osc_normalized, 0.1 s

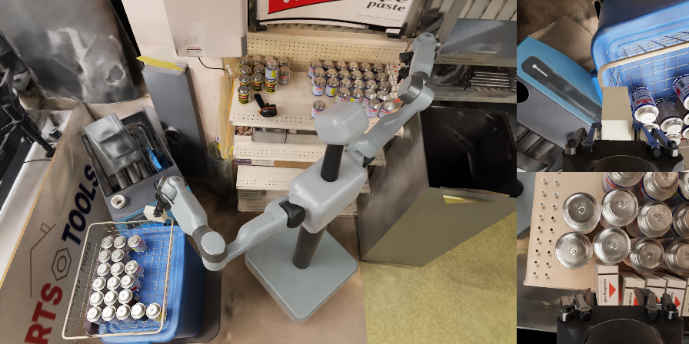R 157 -709 145, 8 -8 -99, 81 -58 12, 65. L 466 608 -51, 28 30 -91, -60 79 8, 39. Camera -381 694 1503, 39 -33 -86, -65 -76 0

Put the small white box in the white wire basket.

[0.000, 0.000, 0.000, 0.000, 0.000, 0.000, -0.43, -0.013, 0.054, -0.059, -0.031, -0.002, 0.024, 1.00]
